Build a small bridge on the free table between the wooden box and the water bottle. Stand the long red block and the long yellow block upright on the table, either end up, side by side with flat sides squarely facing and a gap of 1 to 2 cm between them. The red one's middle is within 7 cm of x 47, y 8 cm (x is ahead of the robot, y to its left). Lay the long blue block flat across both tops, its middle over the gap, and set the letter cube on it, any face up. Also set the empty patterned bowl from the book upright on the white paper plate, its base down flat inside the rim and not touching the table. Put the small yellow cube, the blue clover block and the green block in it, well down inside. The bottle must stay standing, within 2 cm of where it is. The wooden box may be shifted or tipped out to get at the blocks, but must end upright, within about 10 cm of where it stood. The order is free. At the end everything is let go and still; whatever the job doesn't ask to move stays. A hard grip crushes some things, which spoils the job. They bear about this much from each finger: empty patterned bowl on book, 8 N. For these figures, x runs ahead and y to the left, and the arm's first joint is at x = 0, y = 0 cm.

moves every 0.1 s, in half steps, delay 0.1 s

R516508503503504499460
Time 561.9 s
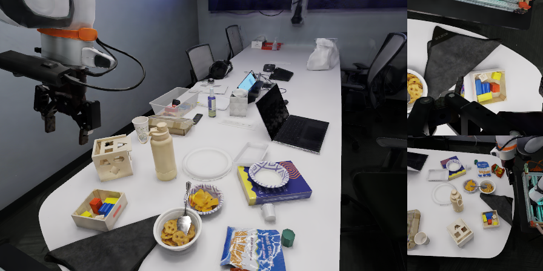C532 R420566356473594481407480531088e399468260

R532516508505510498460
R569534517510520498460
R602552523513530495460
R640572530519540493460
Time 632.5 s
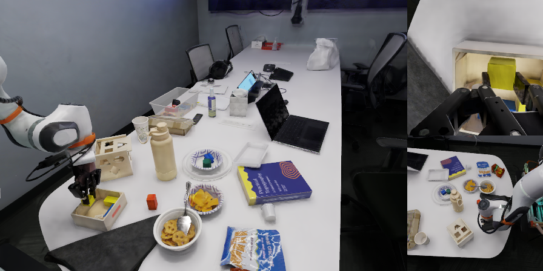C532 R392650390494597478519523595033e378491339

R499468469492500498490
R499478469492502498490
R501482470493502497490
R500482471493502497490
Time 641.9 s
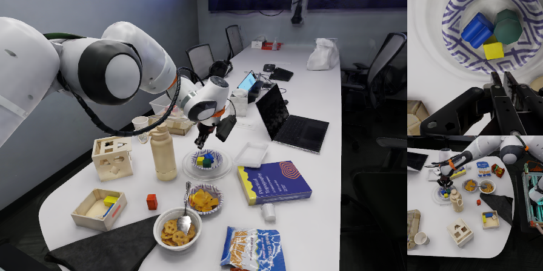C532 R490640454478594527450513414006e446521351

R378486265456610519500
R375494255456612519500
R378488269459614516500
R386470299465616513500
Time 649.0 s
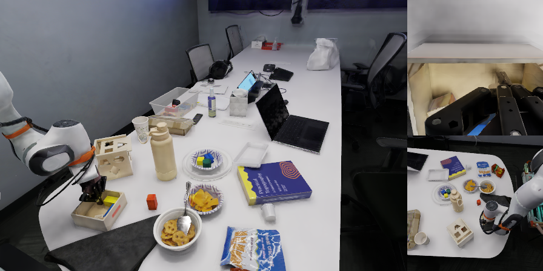C532 R395663396500600500522500597000e375501345

R514494480500476500500
R509494476500472500500
R508492473500472500500
R509490471500472500500
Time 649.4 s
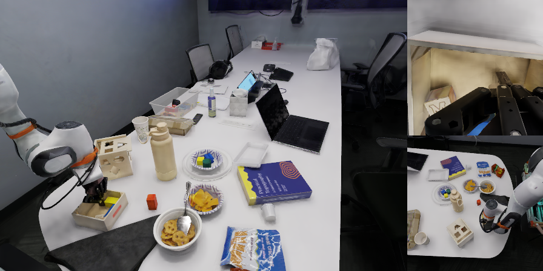C532 R397664395500600500510500599000e378501347

R509486471500472500500
R510484474499472502500
R510482474499472502500
R510480474499470502500
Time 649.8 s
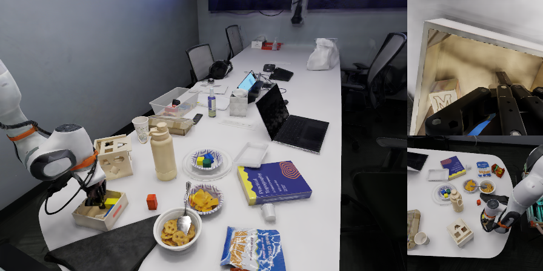C532 R398665393501600500500500600000e380501348

R512480475499470502500
R512478475500470500500
R514478475500470500500
R514480475500470500500
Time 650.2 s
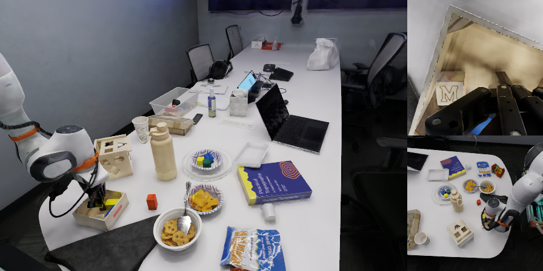C532 R400665391501600500488500599000e383500348

R514480475499470502500
R514480475499468502500
R515480476499468502500
R515478476500470500500
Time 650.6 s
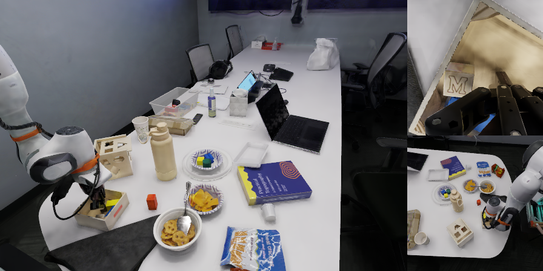C532 R401665389500600500474500596000e386500349

R513478477500472500500
R509480480500480500500
R506480483500486500500
R500466487500490500500
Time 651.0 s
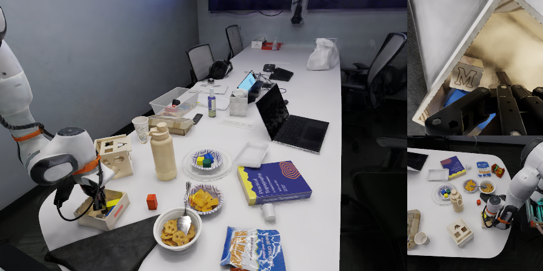C532 R402665388500600500466500594000e389499349

R494452489500492500500
R494424489500492500500
R494400484498494499500
R482392481501500489539
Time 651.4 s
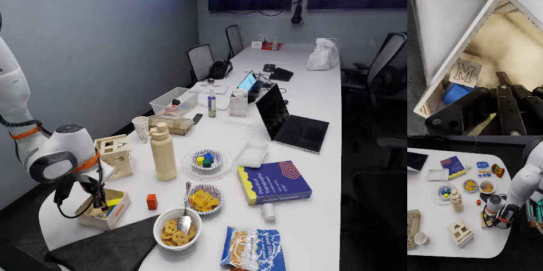C532 R403660390501600502463499593000e386495345

R468392479506506478539
R454416472511512467536
R452444467511512467526
R455468464511514461517
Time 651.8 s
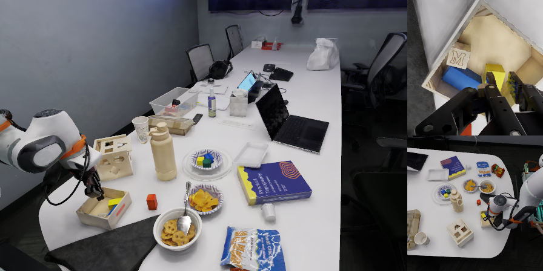C532 R399647391514599508467497594031e372489332

R476478476511512466508
R487480490516514457500
R488478497517518448500
R497492503516516450500
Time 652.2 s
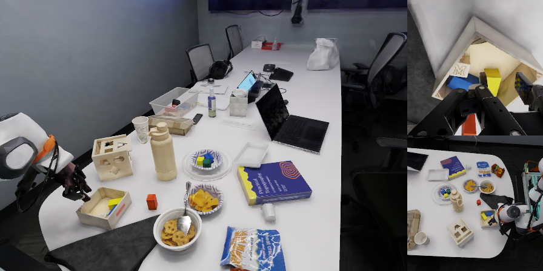C532 R392644388531594512474496596039e352495316

R500506513517512455500
R516520518512508468500
R530524521507506479500
R532514517501504487500
